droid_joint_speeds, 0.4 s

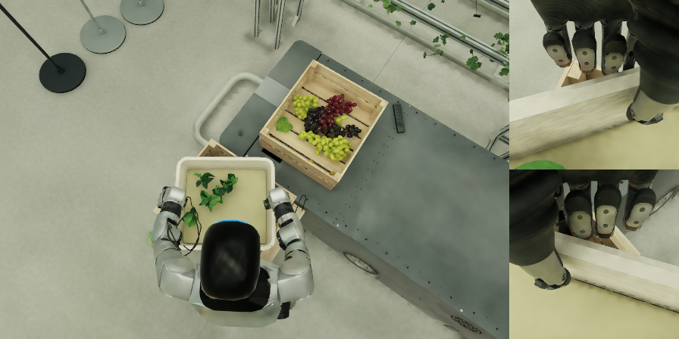R joints -51 -7 20 50 19 65 -19, 275 -101 187, 22 62 -75, 18 -78 -60, 23, tips -21 74 140, -21 114 144, -20 81 88, -31 83 81, -48 89 76. L joints -47 32 -29 51 -21 58 11, 286 240 191, 23 -47 -85, 12 88 -46, 18, tips 8 77 140, 6 110 140, 11 85 89, 24 88 82, 39 94 78. Camera 19 -35 1418, 29 0 -96, 2 -100 1

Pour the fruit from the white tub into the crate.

[-0.05, 0.02, 0.00, 0.11, -0.02, -0.06, 0.03, 1.00, 0.000, 0.000, 0.000, 0.000, 0.000, 0.000, 0.000, 0.000, 0.000, 0.000, 0.000, 0.000, 0.000, 0.000, 0.000, -0.04, -0.04, -0.02, 0.14, 0.03, -0.08, -0.04, 1.00, 0.000, 0.000, 0.000, 0.000, 0.000, 0.000, 0.000, 0.000, 0.000, 0.000, 0.000, 0.000, 0.000, 0.000, 0.000]
